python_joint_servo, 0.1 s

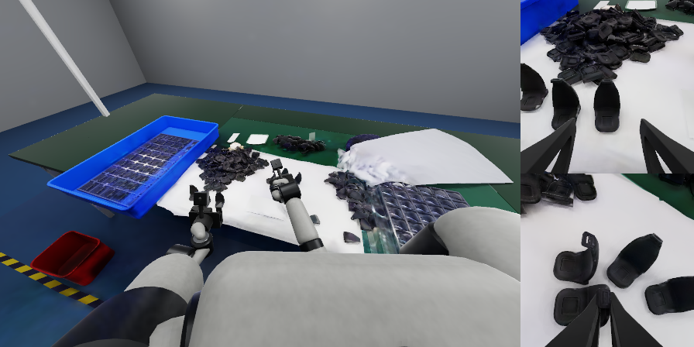R joints 17 -7 -26 -113 -29 55 3, 561 -24 52, 78 2 -62, 21 -95 24, 8. L joints 54 45 19 -149 33 17 12, 400 251 84, 93 -1 -37, -2 -100 -1, 57. Torso joints 673. Base. Camera 64 62 595, 71 1 -70, 2 -100 0
right.servo_j([0.289, -0.123, -0.462, -1.966, -0.503, 0.963, 0.049])
right.gripper.move(0.008)
left.servo_j([0.941, 0.778, 0.337, -2.605, 0.584, 0.301, 0.209])
left.gripper.move(0.057)
torso.move(0.673)
base.move(0.000, 0.000, 0.000)

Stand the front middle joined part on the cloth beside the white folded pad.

right.servo_j([0.290, -0.124, -0.462, -1.965, -0.503, 0.963, 0.049])
right.gripper.move(0.000)
left.servo_j([0.941, 0.779, 0.337, -2.605, 0.585, 0.298, 0.216])
left.gripper.move(0.058)
base.move(0.000, 0.000, 0.001)
